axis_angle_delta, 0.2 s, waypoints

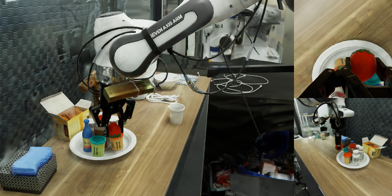R 579 -36 101, 1 0 -100, 70 71 1, 40. Camera 286 742 569, 22 -89 -40, -97 -24 0

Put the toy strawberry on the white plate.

position: 0.4 -0.1 -0.2; rotation: 0.04 0.96 -0.28 1.2; gripper: 0.0
